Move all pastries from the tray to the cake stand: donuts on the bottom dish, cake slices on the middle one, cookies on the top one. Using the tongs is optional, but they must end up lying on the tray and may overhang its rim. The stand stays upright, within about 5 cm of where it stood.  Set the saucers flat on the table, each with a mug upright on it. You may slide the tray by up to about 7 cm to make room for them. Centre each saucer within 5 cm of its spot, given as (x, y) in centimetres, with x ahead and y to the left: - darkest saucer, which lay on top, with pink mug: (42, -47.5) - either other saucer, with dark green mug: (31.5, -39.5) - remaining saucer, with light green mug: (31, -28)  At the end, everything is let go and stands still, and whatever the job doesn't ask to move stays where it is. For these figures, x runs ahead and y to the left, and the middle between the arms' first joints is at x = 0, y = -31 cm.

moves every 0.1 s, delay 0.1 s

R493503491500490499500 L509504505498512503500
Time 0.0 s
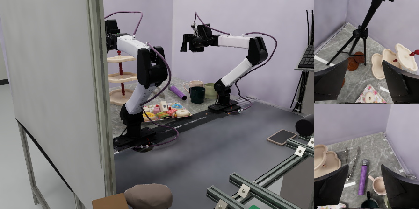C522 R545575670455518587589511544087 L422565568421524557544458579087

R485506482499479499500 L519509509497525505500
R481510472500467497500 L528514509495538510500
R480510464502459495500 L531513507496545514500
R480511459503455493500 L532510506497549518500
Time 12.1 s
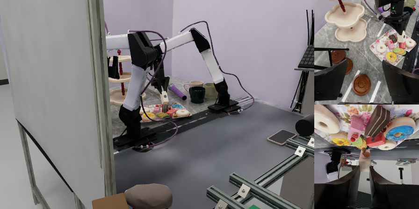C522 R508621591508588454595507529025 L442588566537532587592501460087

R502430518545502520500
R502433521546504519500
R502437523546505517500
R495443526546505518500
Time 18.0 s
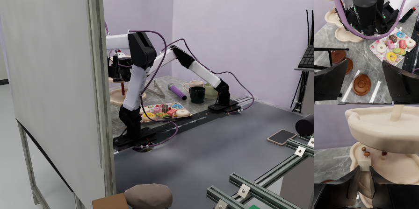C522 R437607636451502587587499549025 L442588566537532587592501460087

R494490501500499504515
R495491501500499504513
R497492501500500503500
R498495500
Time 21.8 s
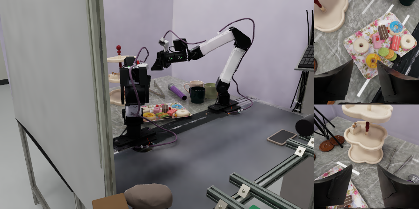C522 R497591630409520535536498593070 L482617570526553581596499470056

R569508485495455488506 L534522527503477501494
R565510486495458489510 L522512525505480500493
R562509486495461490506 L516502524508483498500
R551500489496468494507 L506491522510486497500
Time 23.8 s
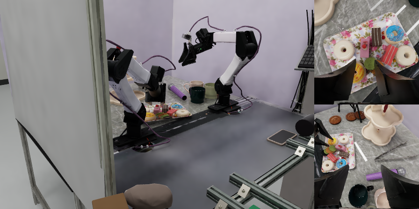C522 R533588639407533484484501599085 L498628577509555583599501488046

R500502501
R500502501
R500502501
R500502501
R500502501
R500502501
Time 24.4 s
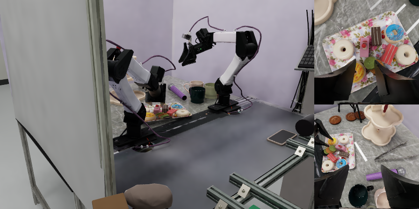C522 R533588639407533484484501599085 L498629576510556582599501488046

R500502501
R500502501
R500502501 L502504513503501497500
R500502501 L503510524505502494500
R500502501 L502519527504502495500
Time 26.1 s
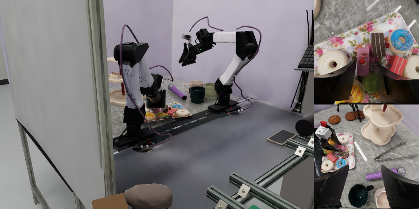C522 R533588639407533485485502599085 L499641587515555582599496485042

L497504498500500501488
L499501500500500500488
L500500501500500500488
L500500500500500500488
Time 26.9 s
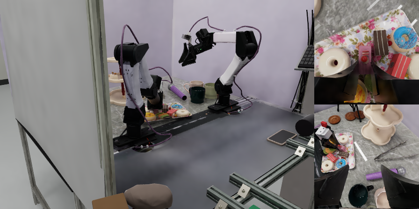C522 R533588639407533485485502599085 L498642586514555582599496485024

L500500500500500500494
L499494496498500501494
L498488493495500502504
L498474494496500501500
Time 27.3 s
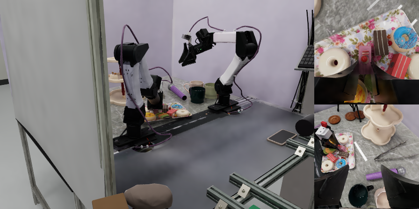C522 R533588639407533485485502599085 L498642586514555582599496485024

L500461499498500501500
L502459504501500500500
L502466504501499500500
L501483500
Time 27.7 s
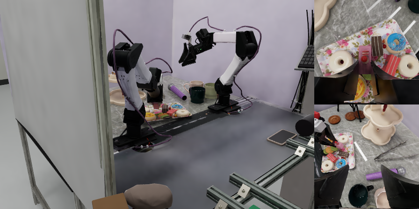C522 R533588639407533485485502599085 L498631587515554583599496485024

L500493498
L501494499
L502491501
L502490503
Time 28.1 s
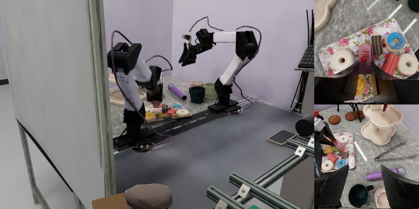C522 R533588639407533485485502599085 L498631585514557581599497485024

L502489504
L502489504
L502491503
L500496501
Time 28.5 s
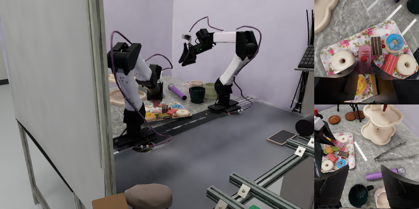C522 R533588639407533485485502599085 L498629586514556582599497485025

hold
hold
hold
hold
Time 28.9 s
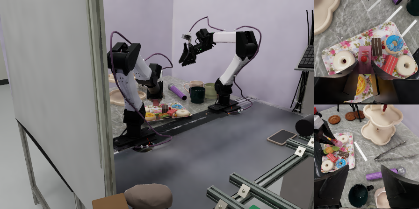C522 R533588639407533485485502599085 L498628586513556582599497486025

hold
L490491507502495500500
L479483514503491501500
L462468525506482502500
L447456534509476504500
L438450537511472505500
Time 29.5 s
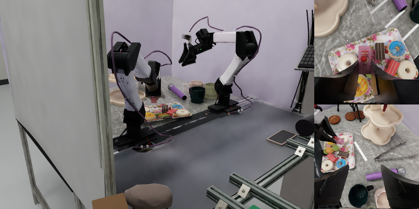C522 R533588639407533485485502599085 L495625589509554584600498491025

L435450536510470506500
L436455533508471506500
L438460533506471505500
L444468527505475504500
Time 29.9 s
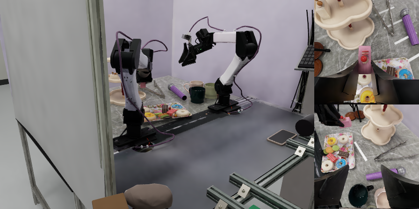C522 R533588639407533485485502599085 L479607601483542589598500519025

L450473523504477504500
L462482515503483503500
L470488511502486503500
L480496506500491502500
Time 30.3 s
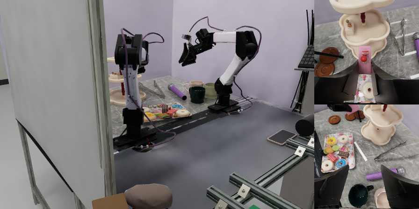C522 R533588639407533485485502599085 L465596610462535586592501540025

L485500503499494501500
L489502501499496500500
L491503500499497500500
L492503500499497500500
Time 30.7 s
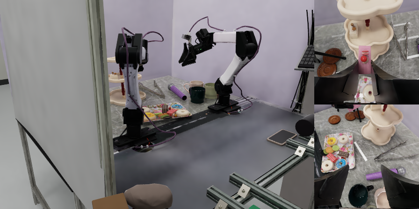C522 R533588639407533485485502599085 L462594612457533584589502545025

L492503500
L493503501
L496502501
L499501501
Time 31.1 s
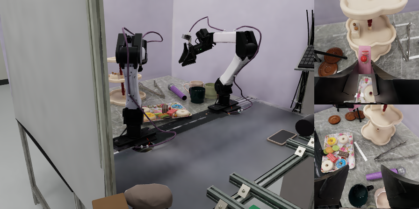C522 R533588639407533485485502599085 L461595611455534583588502547025

hold
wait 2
L494502511
L488504521
L482506532
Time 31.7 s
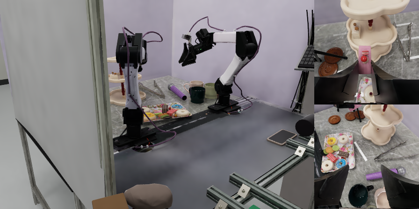C522 R533588639407533485485502599085 L460595613454534582588503548025

L482506538
L484502541502504501500
L485499543503505501500
L487500538504505502500
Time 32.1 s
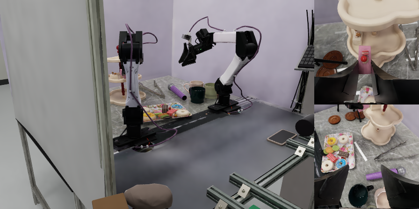C522 R533588639407533485485502599085 L452600622451537579586503551025

L490503533504505502500
L495506523503505502500
L499507517503505501500
L501505512503505501500
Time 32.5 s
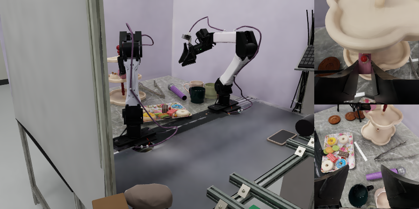C522 R533588639407533485485502599085 L448603631452537579586503551025

L501507509503505501500
L502506507502504501500
L502503505502504502500
L503503502501504502500
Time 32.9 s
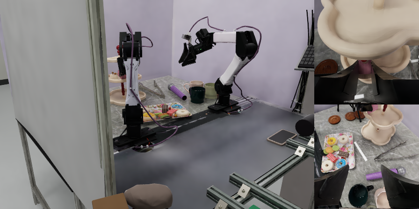C522 R533588639407533485485502599085 L448604633452535581586502550025

L503503501500504502500
L503504501500504501514
L503504500500504501514
L503505500500503501512
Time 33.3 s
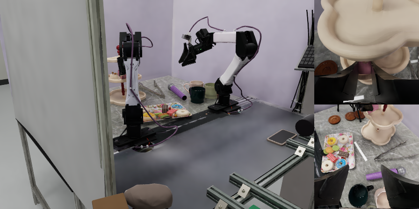C522 R533588639407533485485502599085 L448604634453534582587502550032

L502506499
L501506498
L500503499
hold
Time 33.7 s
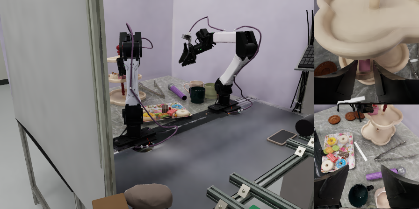C522 R533588639407533485485502599085 L448605634455533583588502548038

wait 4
L501493497
L502484495
R492506501498511497500 L509480483
R484513501496521493500 L515475471
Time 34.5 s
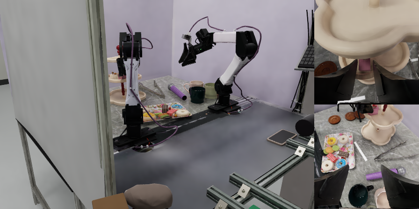C522 R533589639407533485485502599085 L448605633455535582588503547038

R473523490495530490500 L522470460
R465524487496536489500 L527472452
R458528481496539488500 L533479449501503499500
R455530480495542488500 L535487448499507497500
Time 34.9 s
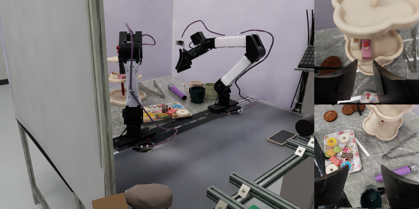C522 R526597627411545493496507600085 L453598623456533583589503546038

R450531477495543489500 L525490441498522498512
R445533474494543489500 L517490435498537498512
R444533471495543488500 L508491432498544499519
R441524467496541490500 L502491432499546500511
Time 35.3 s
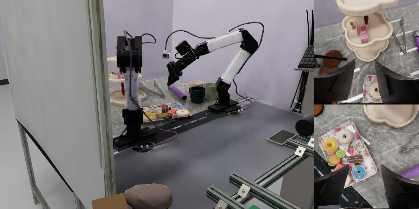C522 R513614609425566509520510597085 L457594605471533590595501530051

R442517465497539492500 L508497437498548501516
R447521463498537490500 L514507438495549500509
R456523469500532489500 L515509440495547499515
R463522475502528489500 L514504441497545498510
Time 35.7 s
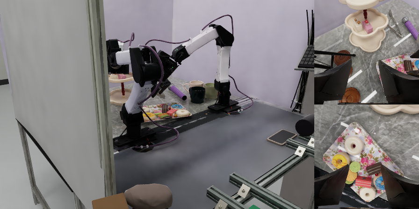C522 R497622595439576522544510589085 L448590588494531595600504505068

R473514486503522493500 L513492451501538498512
R480506494504518496500 L511485460503532499506
R491500503505513498500 L516487471504526497507
R496496507506509500500 L518488477504521496500
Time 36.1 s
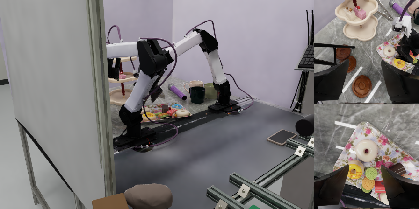C522 R485631584453583530562506578085 L440592572521537590597504475082

R499495510506506500500 L516486484504515495500
R498495510507505501500 L513485489505511495500
R497495509506504502500 L513485494505508494500
R495494509506504502500 L514486497504506494500
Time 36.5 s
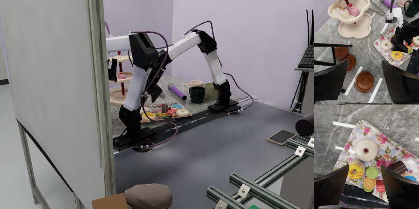C522 R485631584456584532565505576085 L439591567531538587593504464085

R495495507506503502500 L516486499504504494500
R496496505505502501500 L515485500504503494500
R499499504503501501500 L513485500504502494500
R501501503 L512485501504502494500
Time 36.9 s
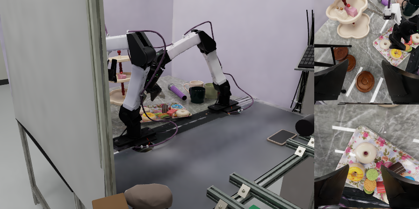C522 R484629586455581537567503574085 L439591566535537586592505461085

R501501502 L511487501503501495500
R501501501 L509491500502501495500
R502502500 L507496499501500496500
R502502500 L505497499
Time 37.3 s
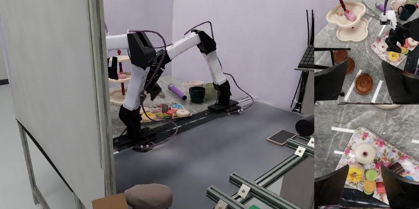C522 R483629586455581538567502574085 L441589567537533587592504460085

R502502500 L502499500
hold
hold
hold
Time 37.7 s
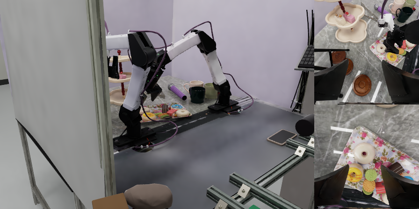C522 R484630586456581538567501574085 L442588567537532587592502460085

R498498499 L499502500
R498497499 L499502500
R498497499 L499502500
R499497499 L499502500
